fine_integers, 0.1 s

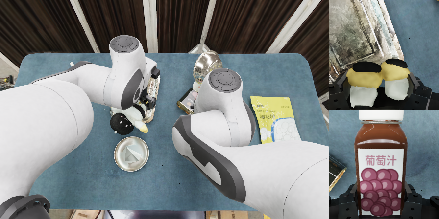R 455 -134 146, 0 0 -100, -100 2 0, 45. L 544 89 126, -3 -2 -100, -48 -88 3, 62. Camera 228 -14 854, 37 1 -93, 5 -100 1
45532,-13403,14578,22009,-22394,40,4548,54389,8942,12644,30183,-7780,-418,6243

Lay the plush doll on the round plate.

45530,-13396,14578,22025,-22382,29,564,44889,8799,12638,30260,-7535,155,2324
